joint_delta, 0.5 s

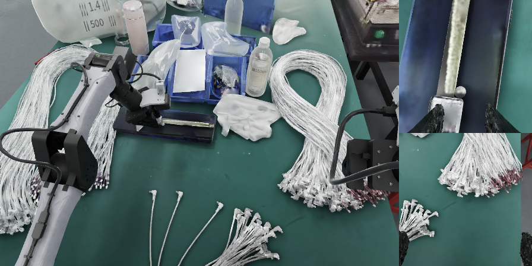R joints -13 76 99 -84 -5 -13, 274 -302 322, 50 -1 -87, 2 -100 2, 94. L joints -3 164 167 -82 30 77, 550 147 51, 12 -50 -86, -99 -13 -6, 36. Camera 1 -59 716, 61 8 -79, 14 -99 0

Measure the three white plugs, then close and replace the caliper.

L499496501486498499539
